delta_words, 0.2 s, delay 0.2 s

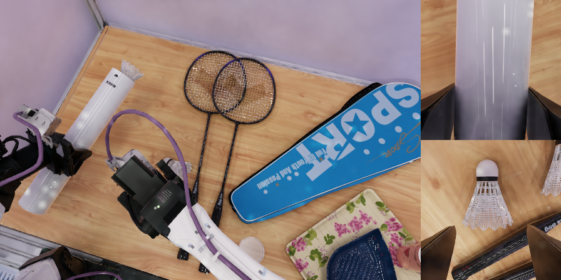R -116 668 105, -29 91 29, 71 0 70, 75. L -333 632 241, 49 50 71, 83 -2 -55, 64. Camera 745, 0 93 37, 100 0 0

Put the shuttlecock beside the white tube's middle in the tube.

R left 6 down 37 tipnear 1 tipright 1 close 1 L close 7
